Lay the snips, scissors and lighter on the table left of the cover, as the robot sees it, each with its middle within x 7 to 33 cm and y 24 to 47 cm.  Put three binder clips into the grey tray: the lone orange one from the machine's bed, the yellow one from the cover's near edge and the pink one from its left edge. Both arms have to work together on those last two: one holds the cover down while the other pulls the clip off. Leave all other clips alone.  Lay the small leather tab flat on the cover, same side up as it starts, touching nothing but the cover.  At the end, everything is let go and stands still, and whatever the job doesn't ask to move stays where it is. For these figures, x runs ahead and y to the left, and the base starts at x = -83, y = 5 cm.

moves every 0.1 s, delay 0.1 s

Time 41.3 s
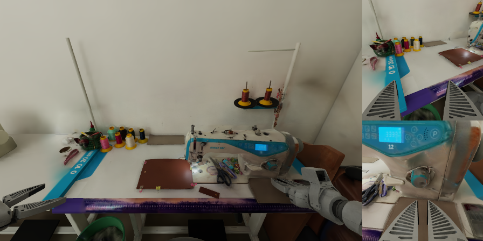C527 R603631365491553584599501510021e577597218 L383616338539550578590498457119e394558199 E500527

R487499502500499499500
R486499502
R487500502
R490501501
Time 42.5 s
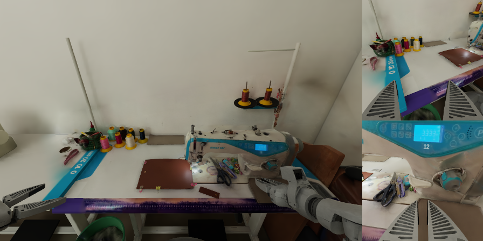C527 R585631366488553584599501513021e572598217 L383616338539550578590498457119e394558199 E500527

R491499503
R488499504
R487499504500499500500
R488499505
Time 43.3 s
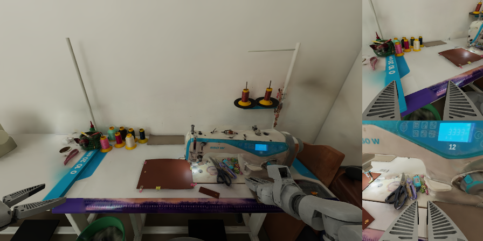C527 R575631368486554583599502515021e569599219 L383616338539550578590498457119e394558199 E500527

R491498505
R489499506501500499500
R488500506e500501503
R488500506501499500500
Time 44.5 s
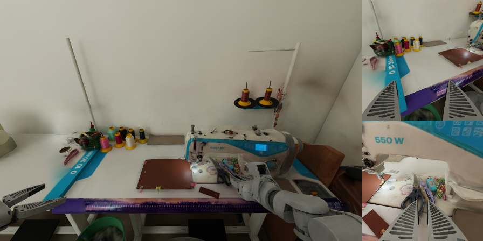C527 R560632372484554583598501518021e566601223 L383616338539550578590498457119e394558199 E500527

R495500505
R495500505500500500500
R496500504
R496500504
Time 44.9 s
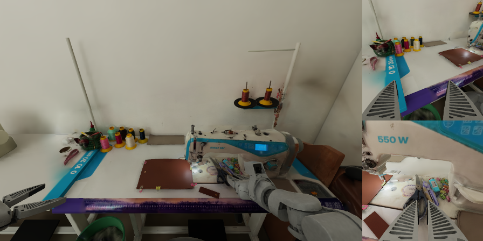C527 R558633373484554582598501519021e565601224 L383616338539550578590498457119e394558199 E500527

R497500504
R497500504
R497501504e504501503
R498501503500500499500e504501503
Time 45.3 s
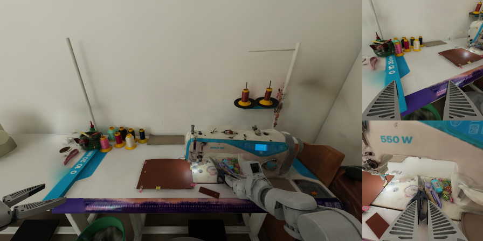C527 R556634374484554582598502518021e565602225 L383616338539550578590498457119e394558199 E500527

R496499504
R496498504
R497500504
R497500504
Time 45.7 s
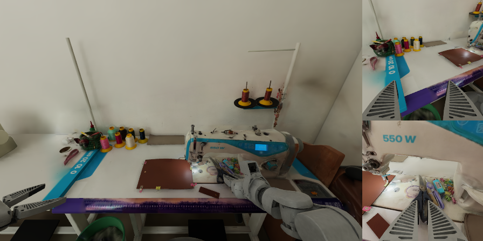C527 R554634374483555582598501519021e565602226 L383616338539550578590498457119e394558199 E500527

R497500504
R497500504
R499500503
R500499502
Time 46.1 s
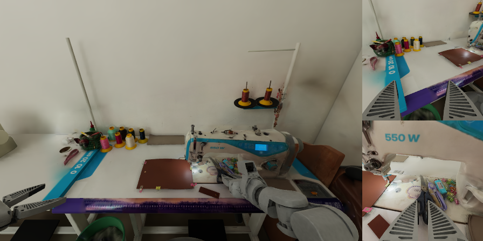C527 R553634375483554582598501519021e565602227 L383616338539550578590498457119e394558199 E500527

R501499502
R501499502e504500501
R502499502e504500501
R501499502
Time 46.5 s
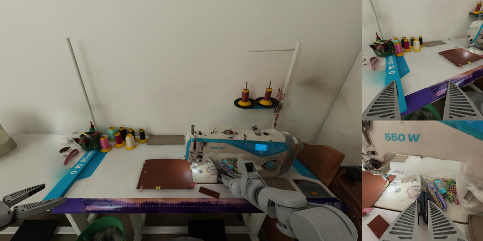C527 R553634375484555582598501519021e565602227 L383616338539550578590498457119e394558199 E500527

R500498502
R500498501
hold
hold
hold
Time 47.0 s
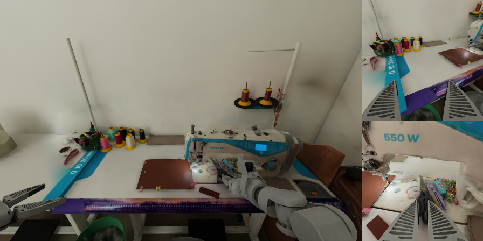C527 R553634375484555582598501518021e565602227 L383616338539550578590498457119e394558199 E500527

hold
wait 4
R500506503
R499511505
R500509504
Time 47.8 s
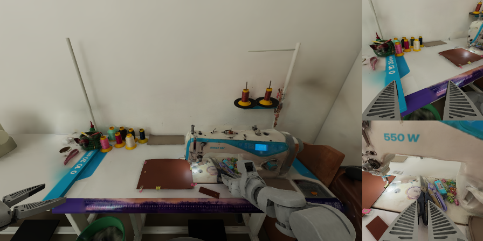C527 R552636376484554582598501519021e565602227 L383616338539550578590498457119e394558199 E500527

R502507503
R503508504
R502509503
R501508502
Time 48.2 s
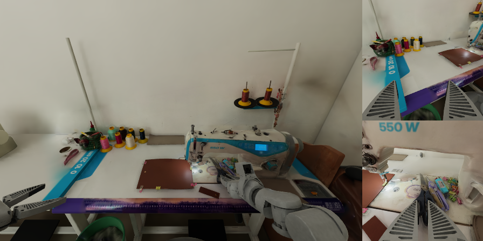C527 R552638377484554582598501519021e566602227 L383616338539550578590498457119e394558199 E500527

R501507502
R502506502
R502504501
R501502500
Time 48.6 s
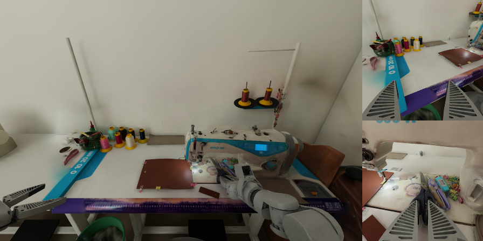C527 R552640378484554582598501519021e566602227 L383616338539550578590498457119e394558199 E500527

R501501500500500500479
R502501500500500500479
R502502500500500500484
R502502500500500499484
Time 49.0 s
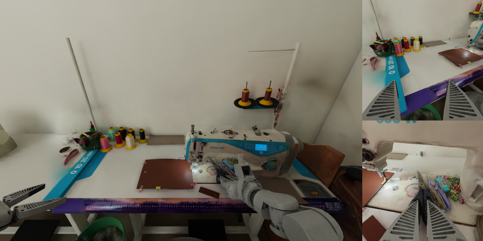C527 R552640378483554583598501519017e566602227 L383616338539550578590498457119e394558199 E500527

R503502499500500499484
R502496498
R501490498
R500487499
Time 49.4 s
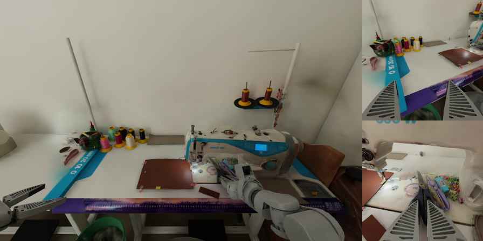C527 R553639377484554582598500519017e566602227 L383616338539550578590498457119e394558199 E500527

R500486497
R501486494
R501488492
R499494495
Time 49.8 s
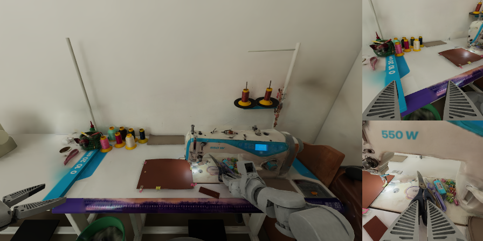C527 R554634375484554583598500519017e566602227 L383616338539550578590498457119e394558199 E500527

R498498498
hold
hold
hold
hold
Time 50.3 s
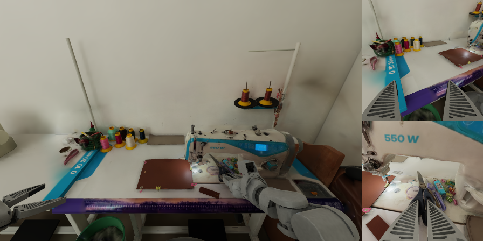C527 R553633375484554583598500519017e566602226 L383616338539550578590498457119e394558199 E500527

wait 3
R498500494
R496499489
R494498486
R493498487
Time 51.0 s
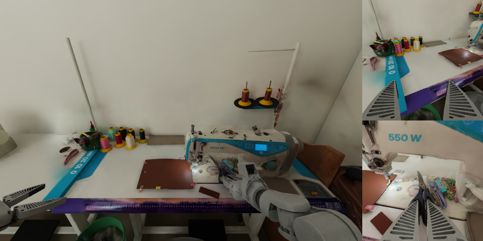C527 R552633371484554582598501519017e565600222 L383616338539550578590498457119e394558199 E500527

R494498487
R495497487
R495497487
R496498490
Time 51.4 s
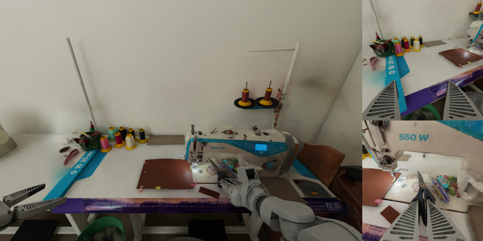C527 R550633366484554582598501519017e565599217 L383616338539550578590498457119e394558199 E500527

R496498490
R495497489
R494497487
R494497487
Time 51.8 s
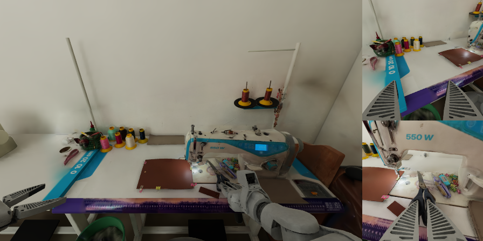C527 R547632361484554582598501519017e565596211 L383616338539550578590498457119e394558199 E500527

R494497487
R495497487
R495498487
R495498490
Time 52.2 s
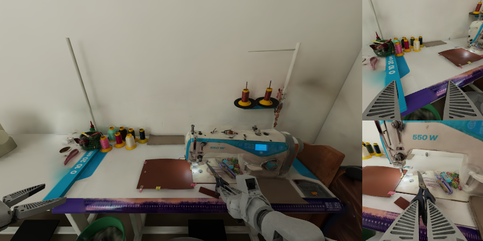C527 R545632355484554582598501519017e564593205 L383616338539550578590498457119e394558199 E500527

R493498491
R492497491500499500490
R491497490e507493491
R490498489e507493490
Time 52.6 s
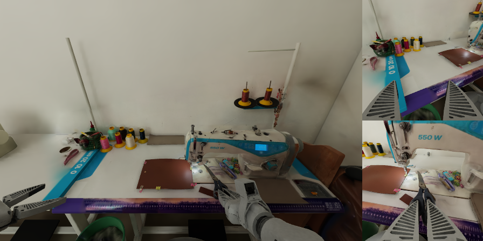C527 R543631351483555582598501519017e565591201 L383616338539550578590498457119e394558199 E500527

R488498489501498500490
R489497490
R490497490
R492497492
